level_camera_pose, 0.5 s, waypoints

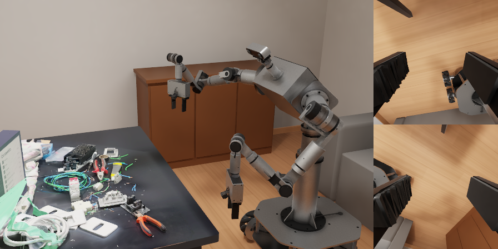R -48 761 2375, 0 100 -2, -75 1 66, 72. L 196 941 1521, 0 100 0, -9 0 100, 72. Base. Camera 833, 0 34 94, 100 0 0
R488690844500600498425501566072 L549735630500600500491500600072 B500500500

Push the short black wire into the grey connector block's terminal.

R481678824500600501415500553072 L539718650500600500500500600072 B500500498
